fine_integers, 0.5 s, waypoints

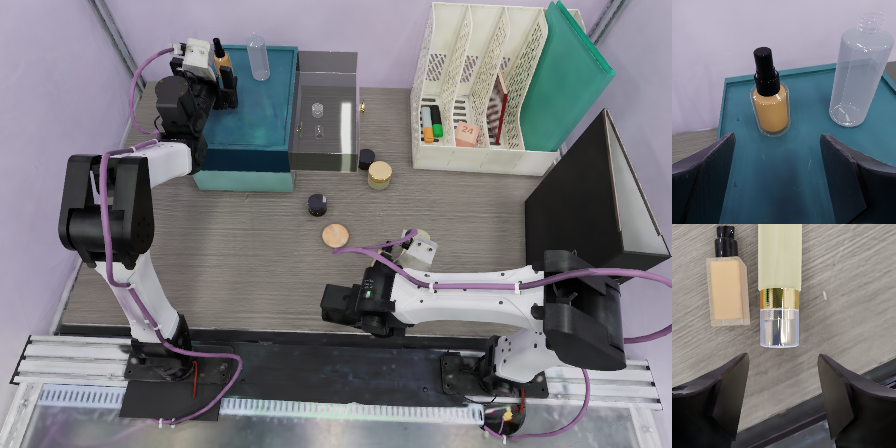R 140 -109 71, 64 -30 -70, -44 -90 -2, 58. L 571 285 212, 99 -12 3, -12 -99 -7, 67. Camera -128 7 834, 48 1 -88, 4 -100 1
13958,-10874,7141,26901,-6360,11266,5826,57058,28468,21170,21525,-2067,22318,6690

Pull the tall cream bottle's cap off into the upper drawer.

16273,-11815,2834,26892,-6487,11203,5878,49956,24133,22486,19600,-7631,22179,6736
